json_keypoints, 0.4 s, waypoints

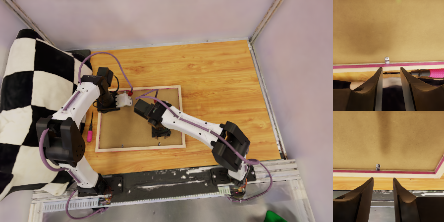R 198 12 69, 1 1 -100, -3 -100 -1, 28. L 358 279 53, -5 4 -100, -100 -4 5, 25. Camera 59 -8 844, 32 -2 -95, -8 -100 -1
{"right": {"points": [196.5, 10.3, 188.5, 198.4, 35.7, 68.8, 197.1, -12.0, 68.2]}, "left": {"points": [363.7, 274.6, 172.4, 335.6, 278.4, 53.6, 380.2, 280.4, 51.6]}}

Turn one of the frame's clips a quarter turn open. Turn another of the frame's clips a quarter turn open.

{"right": {"points": [193.2, 24.3, 168.7, 193.1, 46.0, 48.4, 191.6, -0.8, 49.1]}, "left": {"points": [373.1, 283.7, 167.3, 350.6, 285.1, 47.5, 394.5, 283.4, 47.2]}}
